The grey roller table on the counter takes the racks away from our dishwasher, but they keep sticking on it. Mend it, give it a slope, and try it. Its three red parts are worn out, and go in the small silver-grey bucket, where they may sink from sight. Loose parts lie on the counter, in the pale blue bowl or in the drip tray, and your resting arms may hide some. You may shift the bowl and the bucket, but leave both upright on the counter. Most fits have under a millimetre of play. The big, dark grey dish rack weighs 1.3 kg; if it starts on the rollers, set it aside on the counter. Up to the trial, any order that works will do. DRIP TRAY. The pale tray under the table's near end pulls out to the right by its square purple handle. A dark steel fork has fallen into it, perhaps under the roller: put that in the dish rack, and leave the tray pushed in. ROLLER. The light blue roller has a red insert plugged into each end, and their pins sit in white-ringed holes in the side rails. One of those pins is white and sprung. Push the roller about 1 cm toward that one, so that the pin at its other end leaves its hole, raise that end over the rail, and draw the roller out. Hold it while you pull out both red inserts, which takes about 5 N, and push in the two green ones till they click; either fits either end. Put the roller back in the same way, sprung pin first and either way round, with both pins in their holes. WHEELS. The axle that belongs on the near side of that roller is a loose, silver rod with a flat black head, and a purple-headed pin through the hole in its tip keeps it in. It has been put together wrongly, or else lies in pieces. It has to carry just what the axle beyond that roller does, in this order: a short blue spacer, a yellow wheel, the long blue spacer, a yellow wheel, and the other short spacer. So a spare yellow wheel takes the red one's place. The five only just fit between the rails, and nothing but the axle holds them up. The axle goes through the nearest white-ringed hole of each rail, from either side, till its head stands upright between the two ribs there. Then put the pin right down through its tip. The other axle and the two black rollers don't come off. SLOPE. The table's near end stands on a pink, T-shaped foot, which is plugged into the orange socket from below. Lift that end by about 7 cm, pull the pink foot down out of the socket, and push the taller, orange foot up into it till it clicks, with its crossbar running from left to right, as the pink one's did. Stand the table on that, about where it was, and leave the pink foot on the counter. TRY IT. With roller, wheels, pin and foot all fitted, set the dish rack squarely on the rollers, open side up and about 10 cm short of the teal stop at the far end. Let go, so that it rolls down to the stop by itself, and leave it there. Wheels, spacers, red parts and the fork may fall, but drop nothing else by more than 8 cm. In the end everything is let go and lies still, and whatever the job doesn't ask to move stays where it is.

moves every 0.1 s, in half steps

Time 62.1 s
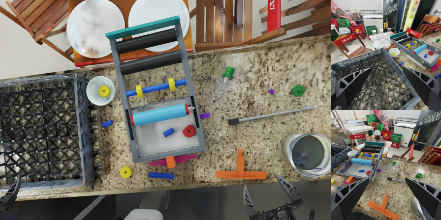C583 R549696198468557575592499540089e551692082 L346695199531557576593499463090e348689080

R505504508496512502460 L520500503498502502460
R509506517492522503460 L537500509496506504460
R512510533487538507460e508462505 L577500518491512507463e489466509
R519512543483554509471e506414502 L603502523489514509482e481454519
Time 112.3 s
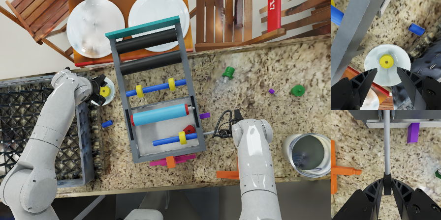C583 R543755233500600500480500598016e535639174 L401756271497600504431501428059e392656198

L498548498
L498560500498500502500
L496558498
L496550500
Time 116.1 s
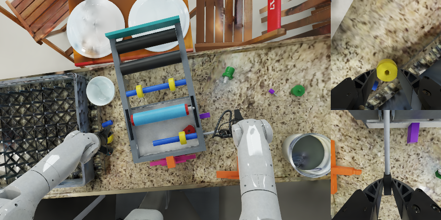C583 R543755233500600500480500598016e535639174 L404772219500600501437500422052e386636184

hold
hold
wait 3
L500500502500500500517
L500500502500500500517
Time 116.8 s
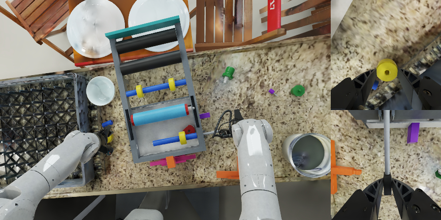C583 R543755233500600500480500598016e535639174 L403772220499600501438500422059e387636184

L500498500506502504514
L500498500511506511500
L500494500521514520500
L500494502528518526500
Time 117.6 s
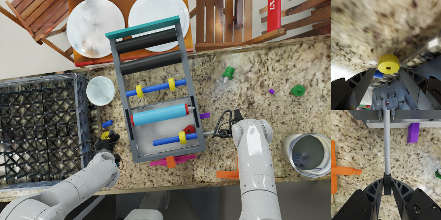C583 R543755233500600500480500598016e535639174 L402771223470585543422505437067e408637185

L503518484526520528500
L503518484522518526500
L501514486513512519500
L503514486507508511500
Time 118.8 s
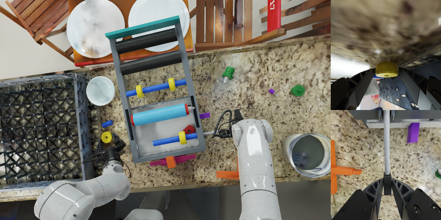C583 R543755233500600500480500598016e535639174 L403773221463571560415500448067e421648190

hold
L498500500500498500460
L498500500500498500460
L500500500500500500460
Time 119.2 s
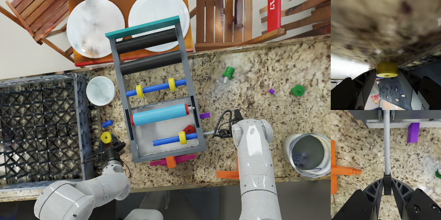C583 R543755233500600500480500598016e535639174 L402773221463571560415500447052e421648190

L500500500500500500460e510500497
L500500500500500500460
L500500500500500500460
hold
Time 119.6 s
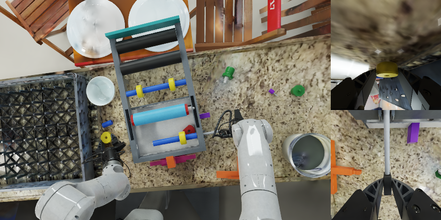C583 R543755233500600500480500598016e535639174 L402773221463571560415500447052e421646188

hold
L500480500
L500462498
L504422502497494488490
L504392502492486475490
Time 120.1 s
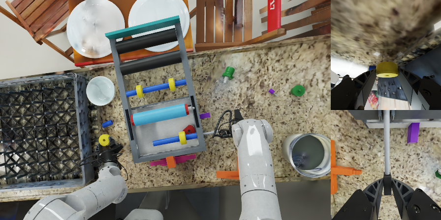C583 R543755233500600500480500598016e535639174 L402764218465576554417501444052e416636180

L509368515491476461490
L517368515488468451490
L541390517488466447490
L567418513488466445490
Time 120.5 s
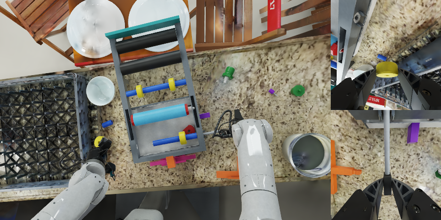C583 R543755233500600500480500598016e535639174 L408743218483592536436518426052e394618158

L592450503484466445490
L606470498480466444490
L615488494478468446490
L617498492478468446490
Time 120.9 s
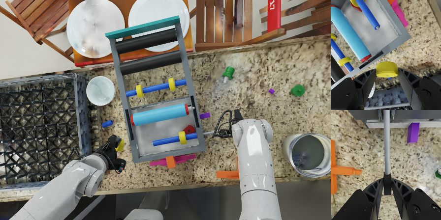C583 R543755233500600500480500598016e535639174 L430737217514597522466525409052e381620159

L611504490478468446490
L601506489476468446490
L583512490476468446490
L567516493476468446490e453548545
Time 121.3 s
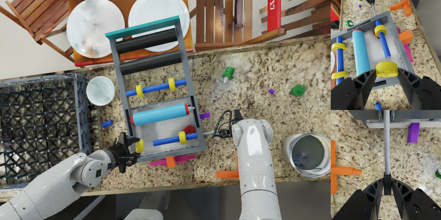C583 R543755233500600500480500598016e535639174 L450738216547587514497517402052e371629169

L537528493476468448490e443558538
L508538495476468450490
L498554494482478467490
L496568496489486481490
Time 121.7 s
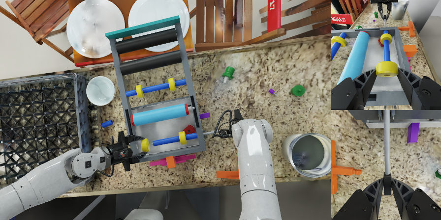C583 R543755233500600500480500598016e535639174 L453746216568571515518503402052e362640176

L500558494493494491490
L496548496
L500524500
L500510498
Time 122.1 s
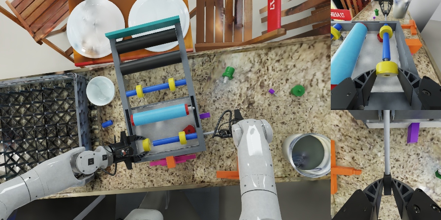C583 R543755233500600500480500598016e535639174 L453754215570570514520499402052e362646181

hold
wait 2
R496500500 L510500503
R492500499 L516500505
R490502497 L518500505
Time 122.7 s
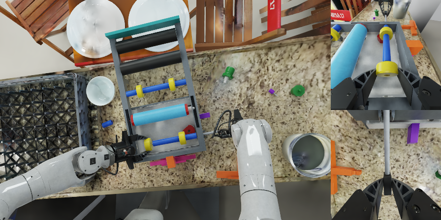C583 R542755233500600500480500598016e535638174 L455754215570570514520500402052e363646182

R490502497 L518502503
R494500500 L510502501
R496500500
hold
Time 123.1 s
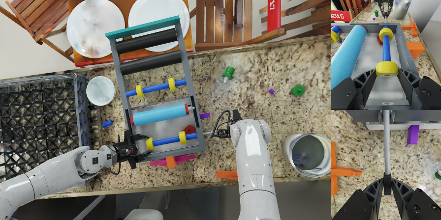C583 R541756233500600500480500598016e534638174 L457754216570570514520500402052e364646183

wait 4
R486500497 L500500500
R476502494 L502500500
R474502496
R478502496 L504500500
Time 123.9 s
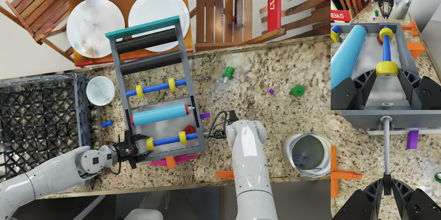C583 R538755232500600500480500598016e534637174 L457754216570570514520500402052e364646183

R486502497
R490502497
R490502497
R492502497
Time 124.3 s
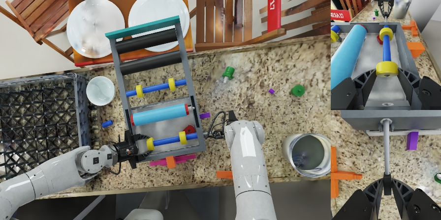C583 R538755232501600501480500598016e533637174 L457754216570570514520500402052e365646183

R492502499
R492502499
R492502497
R492502497
R492502499 L502498500502500500514
R492502499 L502498500502500500512
R492502497 L500480500500502500509
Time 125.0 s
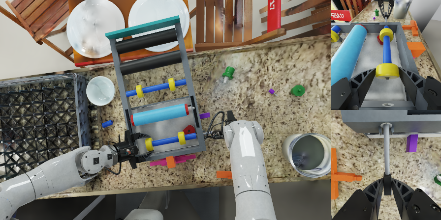C583 R536756232500600500480500598016e533637174 L457754216569570515521500402062e365646183

L498462500
L485432509500498506500
L471414510499496510500
L436436531498494524500
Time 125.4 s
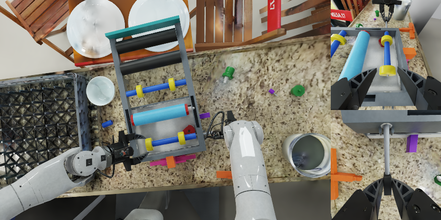C583 R536756232500600500480500598016e533637174 L452742216564576512521498402062e363638174

L398476545491490539500
L384492554491488545500
L386494550491490545500
L388510548489490545500e562470504
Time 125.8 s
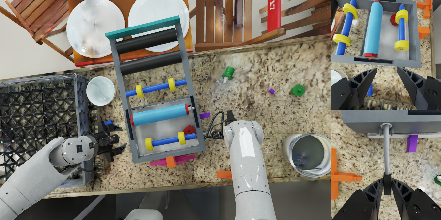C583 R536756232500600500480500598016e533637174 L429741225536593508529497404062e368631170

L388526548489490545500e569484523
L401558539491492541500
L418582530491492535500
L435590517490494527500
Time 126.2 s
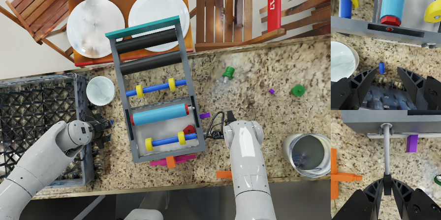C583 R536756232500600500480500598016e533637174 L410753233509600503535500406062e379632178

L449584514493496520500
L465562508495498514500
L478540502495498510500
L490518501
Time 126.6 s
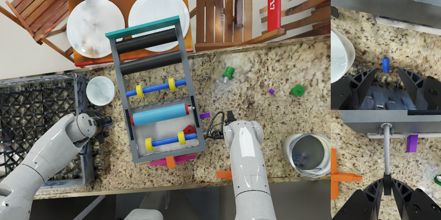C583 R536756232500600500480500598016e533637174 L404763235501600500537499407062e383638185

L494508502
L496502502
hold
hold
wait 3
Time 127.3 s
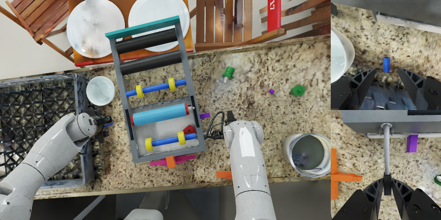C583 R536756232500600500480500598016e533637174 L404764235500600500537499407062e383639186

L498512498500500500477
L498526498500500500477
L500540498500500498487
L504546498
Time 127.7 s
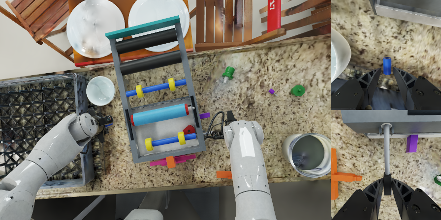C583 R536756232500600500480500598016e533637174 L403769235499600500537500407040e383642188

L504540498
L504530498500498498500
L506514500
L506504498
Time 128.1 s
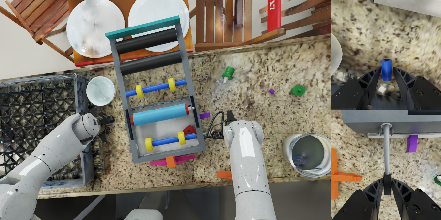C583 R536756232500600500480500598016e533637174 L403774234499600500538500408040e383645190

L506500500
L506500502
L506500500
L506500500
L506500500
hold
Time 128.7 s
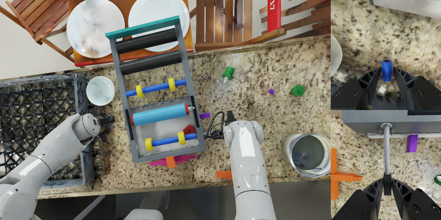C583 R536756232500600500480500598016e533637174 L403774235500600500538500408040e383645190

hold
hold
L500500500500500500461
L500500500500500500461
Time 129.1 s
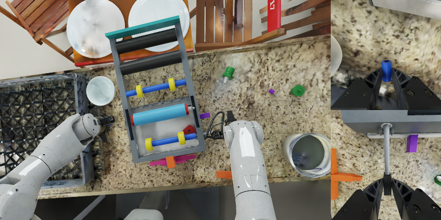C583 R536756232500600500480500598016e533637174 L403774235500600500538500408023e383645190

L500500500500500500476
L500500500500500500479
L500500500500500500479
L500500500500500500479
L500480500
L500460502
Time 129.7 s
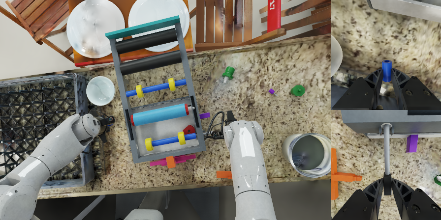C583 R536756232500600500480500598016e533637174 L404772234501600500538500407022e383643189

L512422497500502500490
L521396489
L541386485502506502490
L554388476504508502490
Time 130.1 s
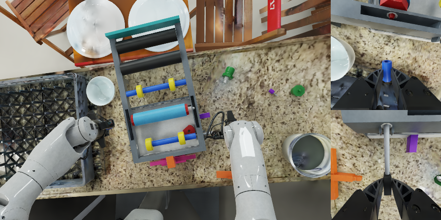C583 R536756232500600500480500598016e533637174 L411753231501600499535499406022e385633180

L579416462504512502490
L594440455502512502490
L604472445500514502490
L606490444502516502490
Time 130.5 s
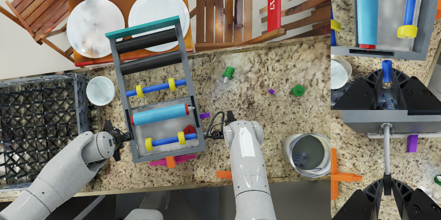C583 R536756232500600500480500598016e533637174 L431743221502600500527500404022e393626173

L594502445500514502490
L582506452500512502490
L544518473500506502490e548500497
L513530489e534506506
